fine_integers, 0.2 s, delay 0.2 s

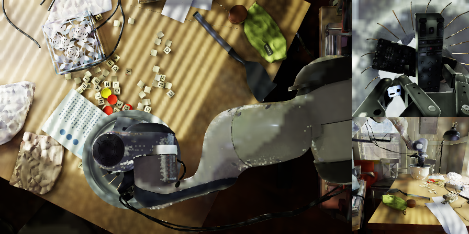R 651 155 91, -6 9 -99, 83 56 0, 59. Camera 533 94 1313, 0 -4 -100, -100 -1 0
65064,15472,9055,-14242,-26912,-782,5890

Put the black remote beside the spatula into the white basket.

64915,15356,13773,-14330,-27039,-606,7357
